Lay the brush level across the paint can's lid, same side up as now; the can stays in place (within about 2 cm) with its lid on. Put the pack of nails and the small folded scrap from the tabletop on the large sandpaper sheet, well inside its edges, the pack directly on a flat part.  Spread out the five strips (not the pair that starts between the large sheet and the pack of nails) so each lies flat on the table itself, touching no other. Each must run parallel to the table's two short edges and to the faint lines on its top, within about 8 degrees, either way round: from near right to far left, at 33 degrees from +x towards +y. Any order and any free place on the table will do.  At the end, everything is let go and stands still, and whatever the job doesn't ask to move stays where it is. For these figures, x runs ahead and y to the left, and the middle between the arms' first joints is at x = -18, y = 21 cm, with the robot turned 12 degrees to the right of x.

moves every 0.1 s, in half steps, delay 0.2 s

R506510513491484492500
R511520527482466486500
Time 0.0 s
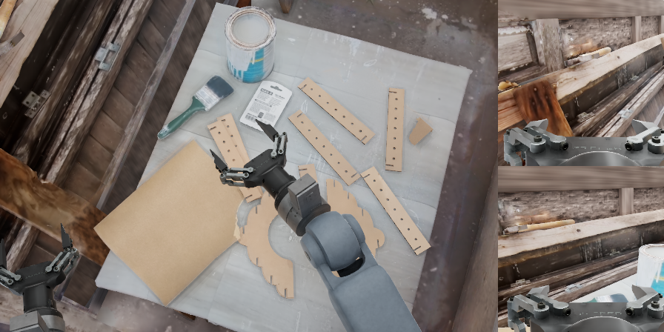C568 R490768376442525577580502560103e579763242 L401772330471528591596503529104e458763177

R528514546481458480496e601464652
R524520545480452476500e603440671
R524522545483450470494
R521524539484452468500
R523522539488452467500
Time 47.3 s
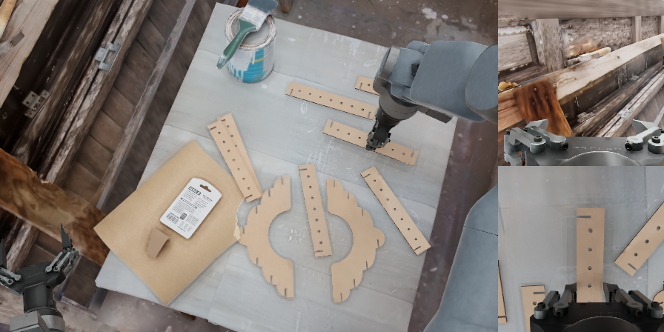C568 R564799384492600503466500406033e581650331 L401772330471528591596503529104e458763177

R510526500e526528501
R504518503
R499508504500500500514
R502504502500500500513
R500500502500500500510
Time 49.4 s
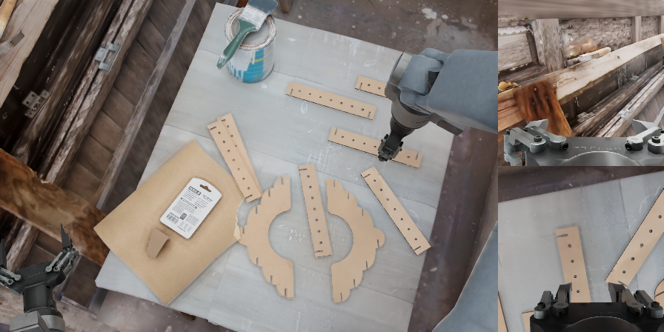C568 R570795375498600502448501415049e593647325 L401772330471528591596503529104e458763177

R511492412489546494500e510474480
R511492423493540495500e497468485
R514492440495526495500
R510494449494518497500
R505498473498510500500
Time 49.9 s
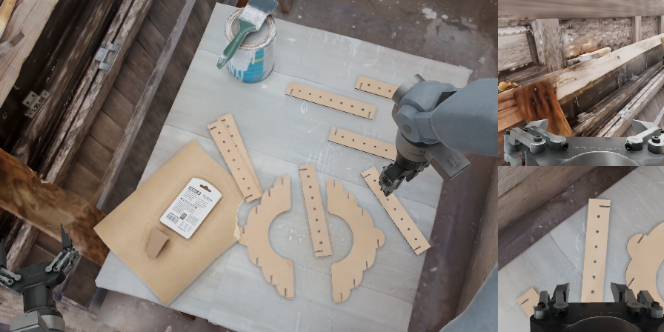C568 R574792355504600494417500444053e599642319 L401772330471528591596503529104e458763177

R500500490
Re491494502
Re489494504
hold
R503502496
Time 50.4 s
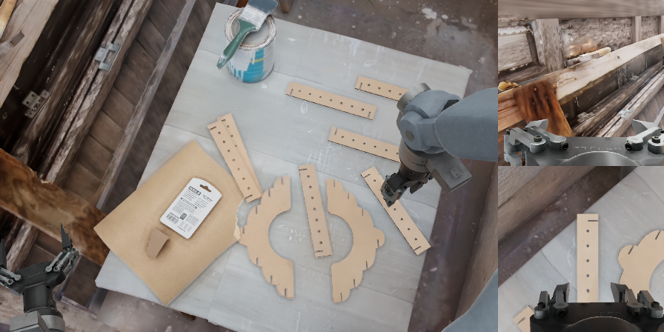C568 R574792350504600493414500449053e600640317 L401772330471528591596503529104e458763177

hold
hold
hold
hold
hold
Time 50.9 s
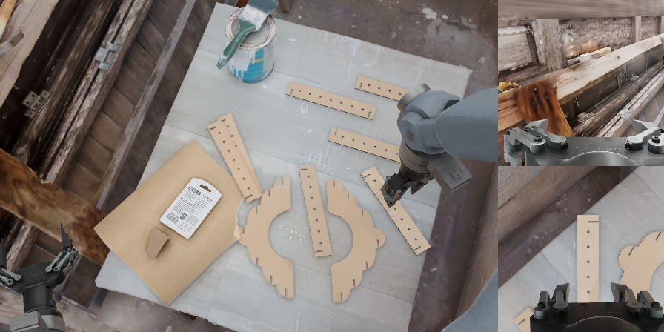C568 R575792350504600493414500449053e599641318 L401772330471528591596503529104e458763177

R500520498
R501538496
R503548496
R504548501
R504542501
R504534501
R502524502
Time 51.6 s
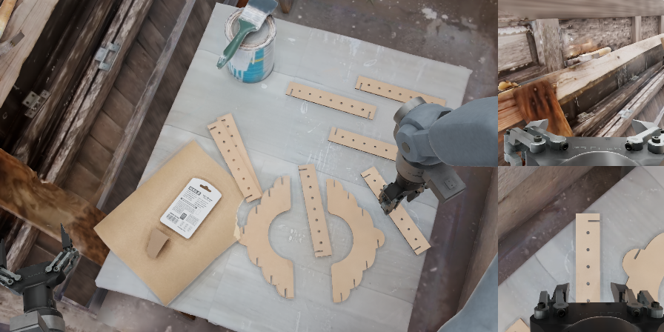C568 R575801348504600492414499449053e598646321 L401772330471528591596503529104e458763177

R502516502
R501508504500500498469
R501504504500500498469
R500498502500500500477
R500500500
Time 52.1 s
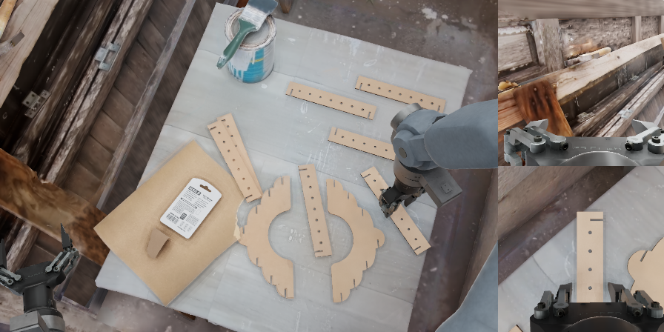C568 R575805348505600492414500449040e597650324 L401772330471528591596503529104e458763177

R500500500
hold
R500498502500500500514
R500484502500500500490
R500468502500500500487
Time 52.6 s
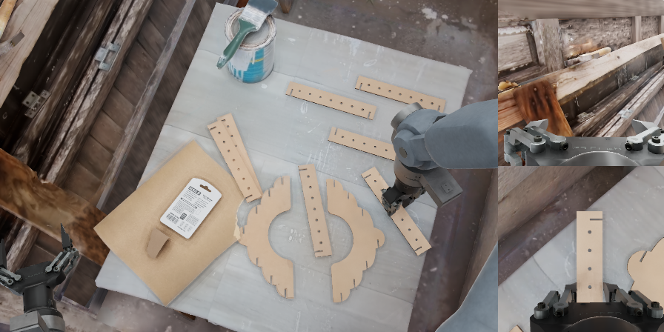C568 R575805348505600492414500449033e597649323 L401772330471528591596503529104e458763177

R491460517502484500487
R486460530500470500500
R481474547500456500500
R478488563502446500500
R477500565502442500500
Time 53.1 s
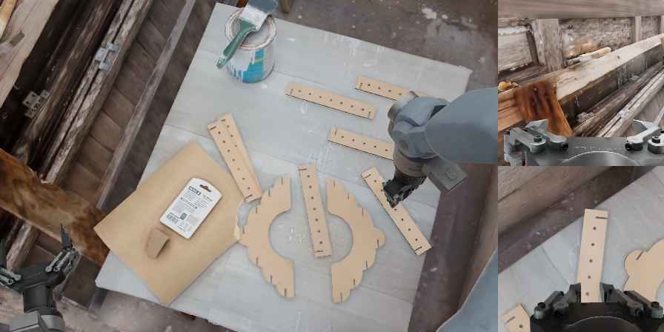C568 R574798352506600492423500436024e595644322 L401772330471528591596503529104e458763177

R477504565502442500500e435502530
R480514559502452500500e443512530
R486522552502460500500
R494530531500480500500
R497532518
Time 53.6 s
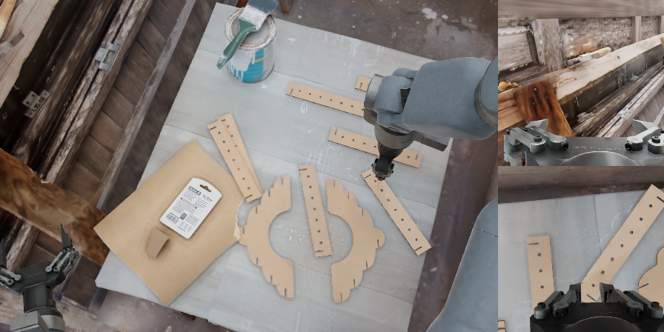C568 R568799366508600497463500407024e583645329 L401772330471528591596503529104e458763177

R498526508
R497518506e509520506
R497508506502500500522e512512502
R499504504500500500522
R500502498500500500516
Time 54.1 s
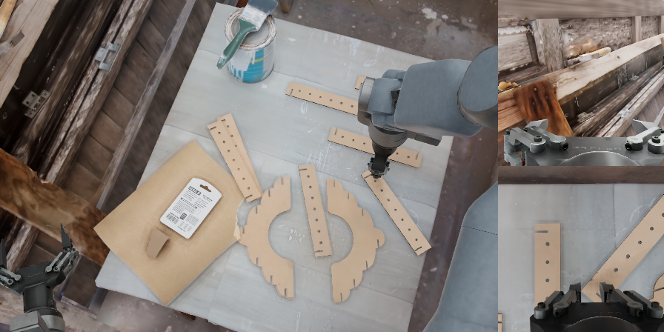C568 R567805370508600497468500405026e580651332 L401772330471528591596503529104e458763177

R500502498500500500505
R499502496
R499502496
R499502496
R499502496
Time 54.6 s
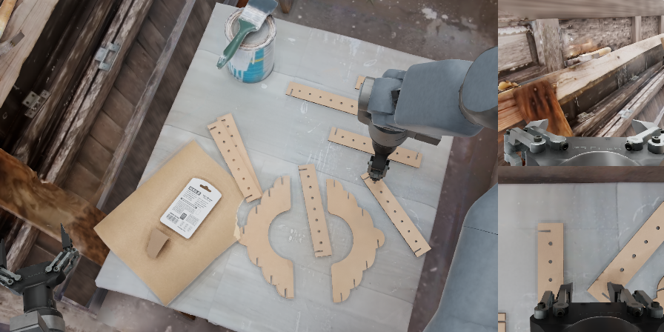C568 R567805370508600498468501405044e581651331 L401772330471528591596503529104e458763177

R499502496
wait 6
R501484496
R501466496
R509450487502518498505
R514446472502536498505
R517460454500548500508
R516472450500556500505
R519480445500558500500
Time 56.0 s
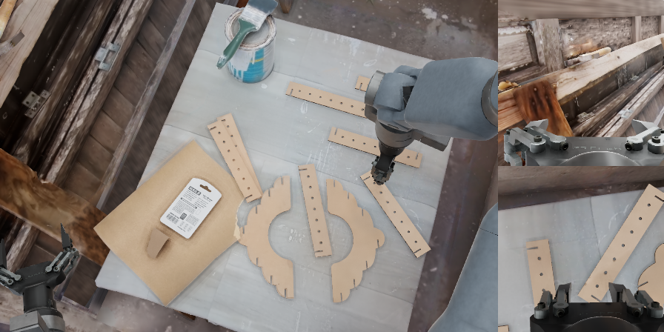C568 R569796364508600495451500413049e587645327 L401772330471528591596503529104e458763177

R519482445502556500500e531472467
R518486450502542500500e511468476
R520488461500530498500
R510492480500516500500
R504496499
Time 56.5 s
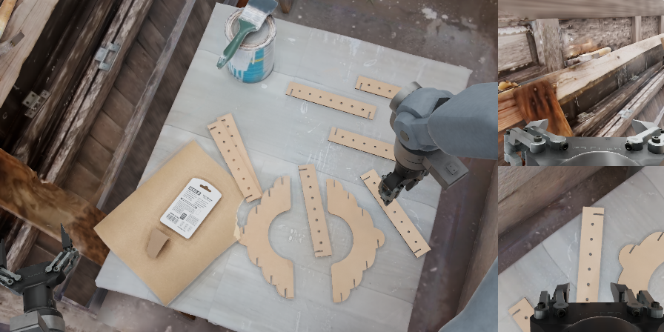C568 R573792350505600492417500445052e597640319 L401772330471528591596503529104e458763177

R502496509
R503498507
R503498507
R503498507
R503498507
R503498505
R502498502
hold
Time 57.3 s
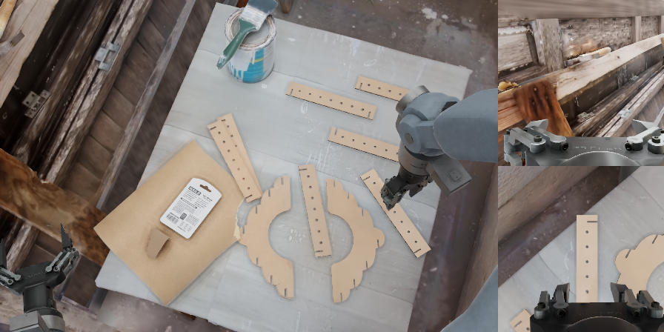C568 R574791348504600492414499449052e598639317 L401772330471528591596503529104e458763177

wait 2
R500520498
R503540496
R505550493
R503550494
R503542496
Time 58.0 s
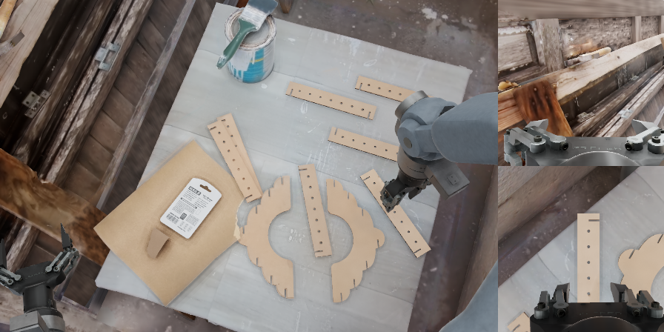C568 R574796348504600492414500449052e598642319 L401772330471528591596503529104e458763177

R503536494
R502526498
R500518498
R500508502500500500470
R500502500500500500470
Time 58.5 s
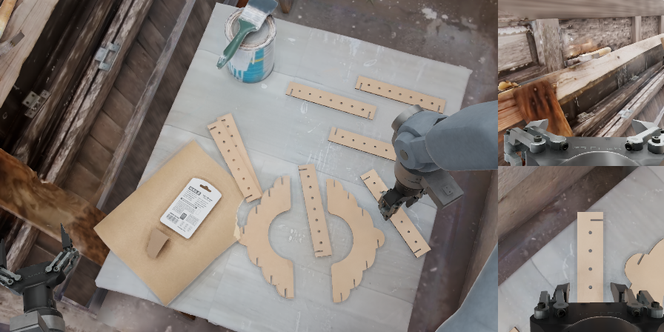C568 R575805347504600492414500449052e597649323 L401772330471528591596503529104e458763177

R496502497500500500478
R497502495500500500490
R497502495500500500490
R497504495500500500490
R497490495
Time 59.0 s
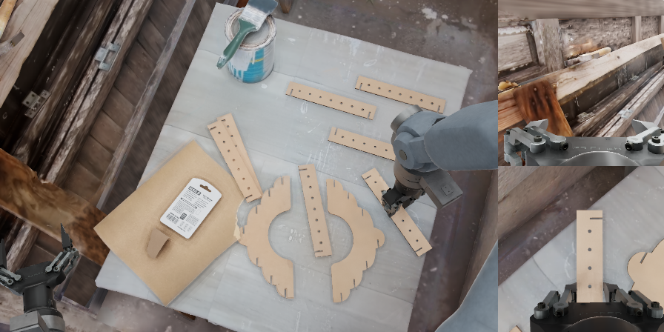C568 R575805348505600493414501449033e597649324 L401772330471528591596503529104e458763177

R497476495
R498454498
R498440498
R496462499
R496488499
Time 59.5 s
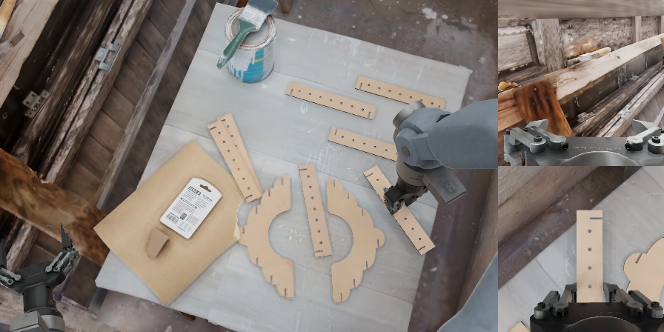C568 R576799347505600493414501449033e598645321 L401772330471528591596503529104e458763177

R499500494
R499500496
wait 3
R490502520498482502490
R483504544500464502490
R482504562502452500490
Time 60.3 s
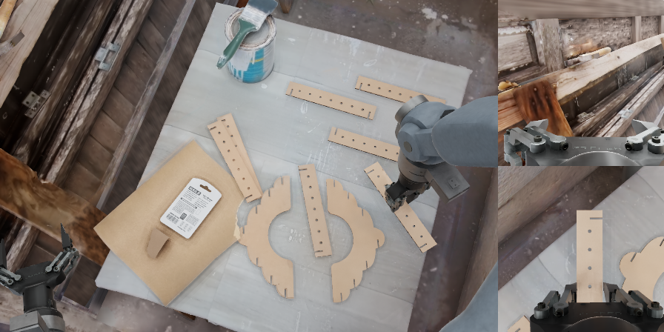C568 R575796348505600492416500446033e598642320 L401772330471528591596503529104e458763177

R483506558500446498490e441502533
R480508559502444498490e437504532
R480510559502444500490
R484518552500454500490
R486524550500464500490
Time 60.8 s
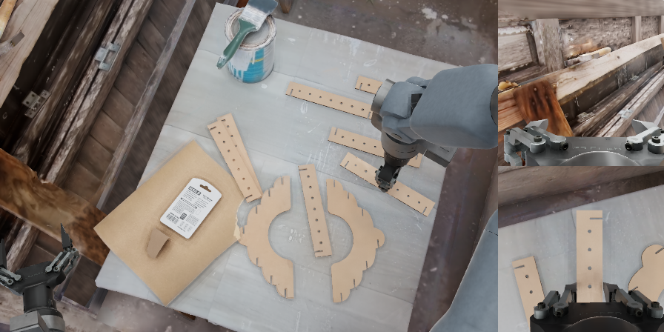C568 R570797360508600495445500416033e587643326 L401772330471528591596503529104e458763177

R490530533500482500490
R496532520e501534515
R498526508e511528508
R501518504
R500510502500500500514
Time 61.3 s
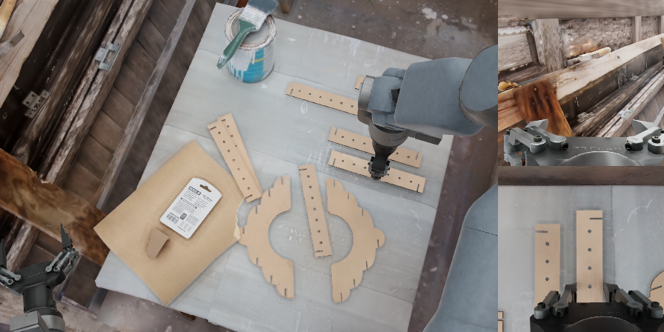C568 R567804369508600497469499405033e580650331 L401772330471528591596503529104e458763177

R500504502500500500513
R500502502502500500510
hold
hold
hold
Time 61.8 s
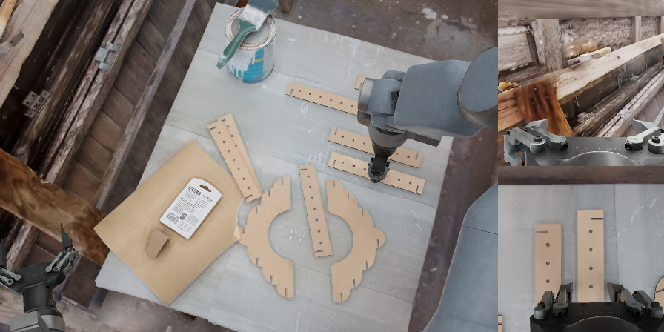C568 R567805369509600497468500405045e580651332 L401772330471528591596503529104e458763177

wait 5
R498480500
R498462500
R483452484500516500500
R468452465500532502500
R447466449499544504507
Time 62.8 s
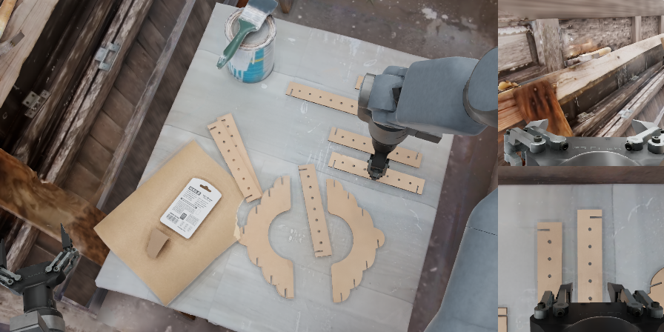C568 R566800369508600498466501406045e581648330 L401772330471528591596503529104e458763177

R440480443501556504507
R439488439501558504507e485476495
R442492440501556504500e464468499
R450492445502554500500
R452496442502558500500
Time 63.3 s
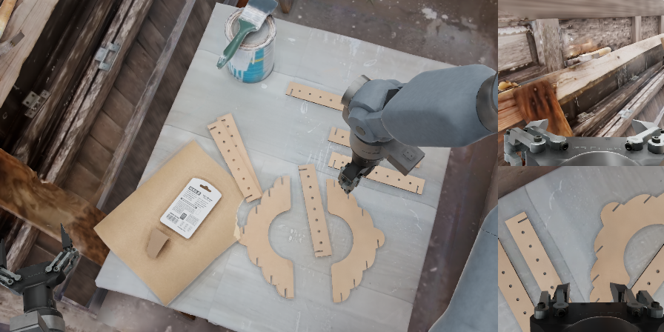C568 R552793358502600497425499433052e585642326 L401772330471528591596503529104e458763177

R444492444504554501500
R444492442502548500500
R453494450500534500500
R463496458500522500500
R482500476500510500500
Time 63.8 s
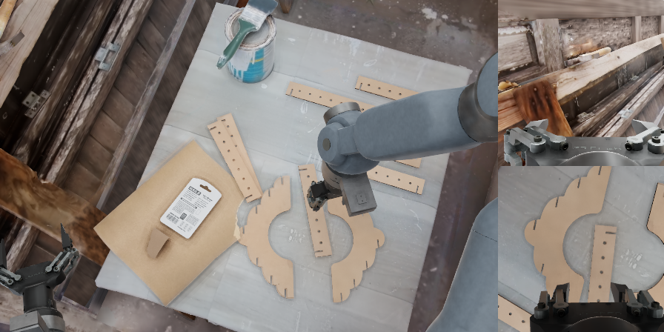C568 R538792345500600499402500478053e580638326 L401772330471528591596503529104e458763177

R496502487
R503502496
R503502496
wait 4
R502520500
R502540500
R500550500
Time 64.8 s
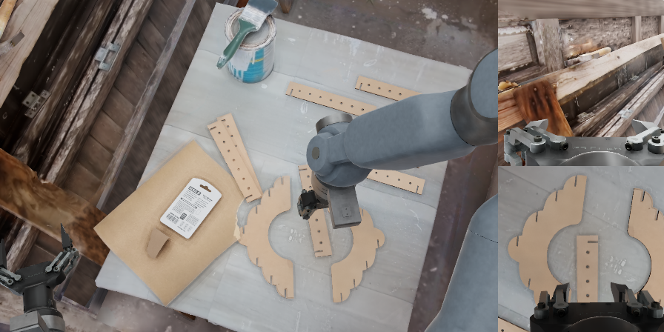C568 R535792341500600500401500485053e578639327 L401772330471528591596503529104e458763177

R498548502
R498540502
R497534504
R497524504
R497516504
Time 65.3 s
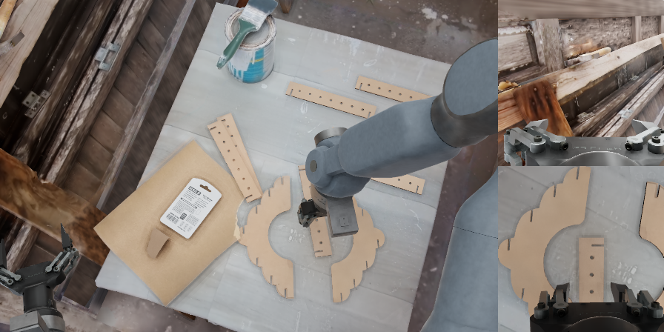C568 R536802340500600499401500485053e574646331 L401772330471528591596503529104e458763177

R495506503502498500470
R495502503502498500470
R498504502500500500478
R498498500500500502490e508508502
R498498500500500502490e508506502
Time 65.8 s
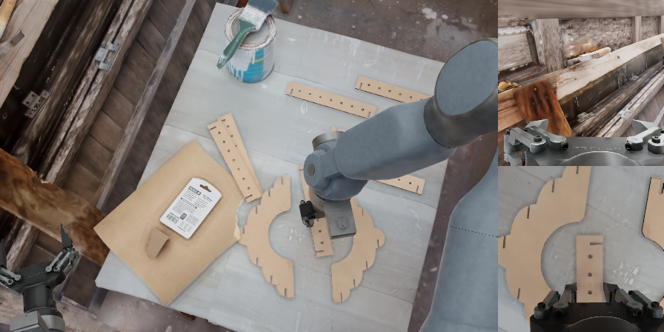C568 R535805341501600500401501484033e573648333 L401772330471528591596503529104e458763177

R498498500500500500490
R498484500
R496472499
R498452502
R500440502
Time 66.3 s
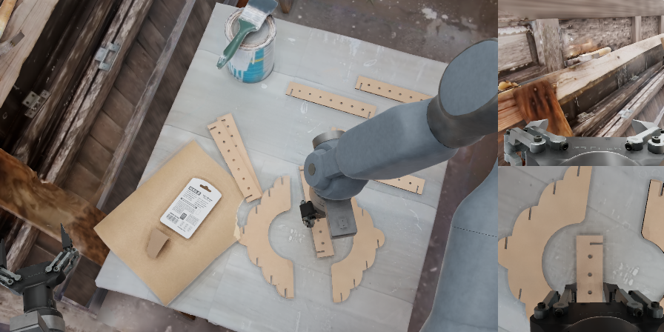C568 R535804341501600500401501484033e574647332 L401772330471528591596503529104e458763177

R497460504
R496486501e514494492
hold
R496498499
hold
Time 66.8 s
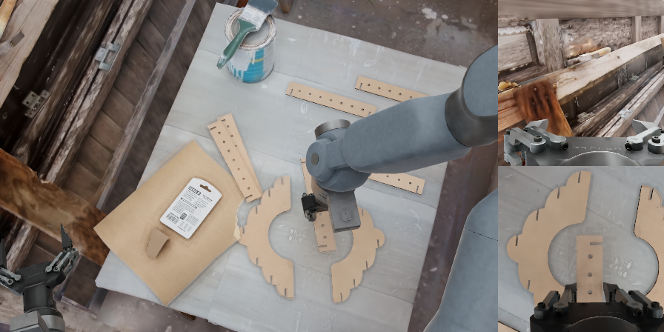C568 R535795341501600500401501484033e578642328 L401772330471528591596503529104e458763177

hold
R484500477500488502490
R473502452500476502490
R461504429498462500490
R456504420498452500490
R454504414498442502490
